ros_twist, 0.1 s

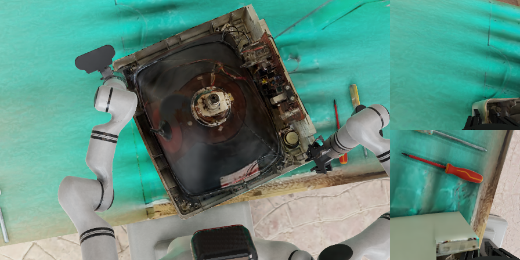R 199 -335 116, -26 13 -96, -93 -28 22, 23. L 539 166 92, 39 -2 -92, 23 -96 12, 22. Camera 253 97 1449, 7 -9 -99, -15 -99 8

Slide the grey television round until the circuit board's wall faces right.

right_twist: {linear: {x: -0.008, y: -0.002, z: 0.011}, angular: {x: 0.01, y: 0.02, z: -0.03}}
right_gripper: {position: 0.018}
left_twist: {linear: {x: 0.005, y: -0.008, z: -0.010}, angular: {x: 0.02, y: -0.03, z: -0.01}}
left_gripper: {position: 0.017}
